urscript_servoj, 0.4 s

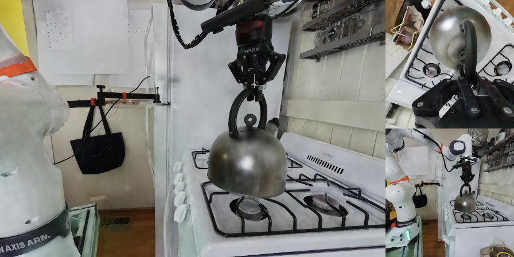R joints -9 -23 -2 -130 4 116 -26, 470 -72 303, 19 5 -98, -24 97 0, 17. Camera 159 -394 290, 41 90 -17, 91 -41 3
servoj([-0.1489, -0.4086, -0.0362, -2.2646, 0.0694, 2.0292, -0.4618])
rq_move(207)

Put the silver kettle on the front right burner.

servoj([-0.1348, -0.4285, -0.0502, -2.3532, 0.0891, 2.1250, -0.5166])
rq_move(255)
